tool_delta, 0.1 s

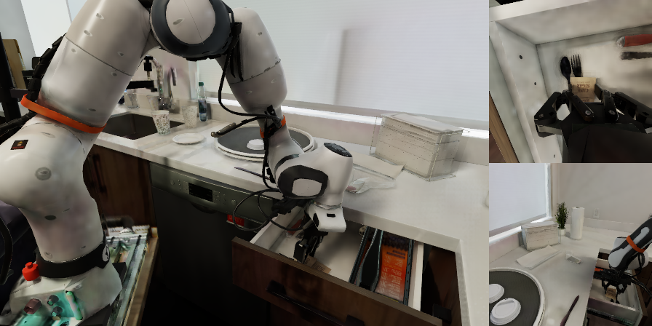R 172 563 623, -13 99 6, 65 3 76, 57. Camera 432, 0 39 92, 100 0 0

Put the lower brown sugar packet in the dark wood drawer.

R503506499497503499521
